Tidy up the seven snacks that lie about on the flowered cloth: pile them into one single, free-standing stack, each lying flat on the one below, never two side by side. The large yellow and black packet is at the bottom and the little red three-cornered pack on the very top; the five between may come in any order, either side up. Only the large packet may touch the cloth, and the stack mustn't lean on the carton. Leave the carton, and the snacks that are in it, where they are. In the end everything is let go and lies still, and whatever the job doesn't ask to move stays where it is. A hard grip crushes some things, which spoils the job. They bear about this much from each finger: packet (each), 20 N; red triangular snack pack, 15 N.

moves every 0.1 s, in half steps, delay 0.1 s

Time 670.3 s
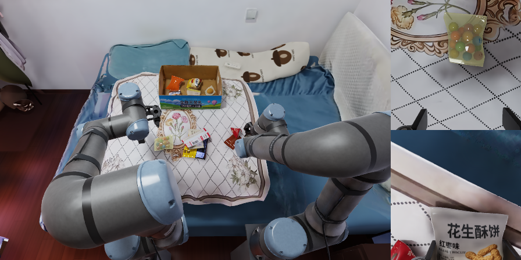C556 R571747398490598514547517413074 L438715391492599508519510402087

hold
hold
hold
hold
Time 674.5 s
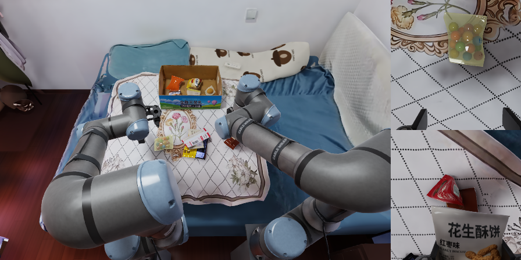C556 R548717397499600502556502417066 L438715391492599509519510402087

R498496502
hold
hold
hold
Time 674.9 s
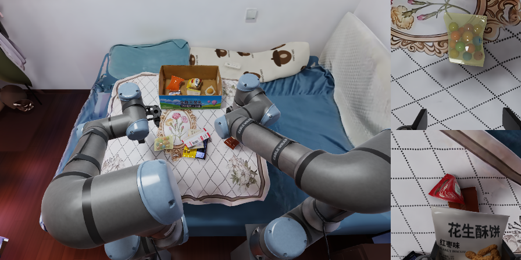C556 R548717397499600503556503417066 L438715391492599509519510402087

hold
R475508506500496500500
R406526514500484500500
R316554517502468502500
R237580507502454502500
R272570503502460502500
R259576485502458502500
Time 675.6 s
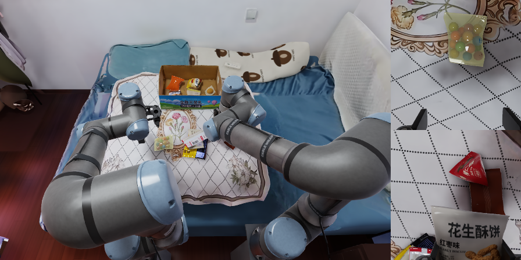C556 R530721399498600503564504423066 L438715391492599509519510402087

R301566478502466502500
R355550479502474502500
R405534484500484500500
R449520489500490500500
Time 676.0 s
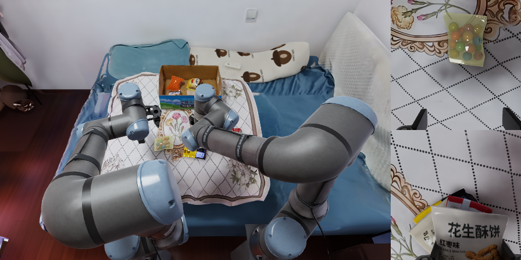C556 R506729398496600504575505434066 L438715391492599509519510402087

R475512494
R489506496
R494504497
R498504500
